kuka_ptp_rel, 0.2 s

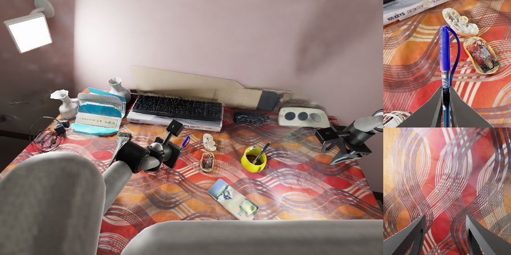R joints -37 81 -51 -94 0 -9 -60, 421 -390 166, -2 21 -98, 100 8 0, 45. L joints 11 41 -16 -131 19 51 -11, 480 106 113, 56 -43 -71, -60 -80 1, 7. Torso joints 691. Base. Camera 66 58 673, 69 0 -72, 0 -100 0

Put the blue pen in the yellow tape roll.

R: GRIP(44.1)
L: PTP_REL {A1 -1.17, A2 -5.08, A3 -7.01, A4 0.62, A5 -3.98, A6 -1.89, A7 2.60}
L: GRIP(2.8)
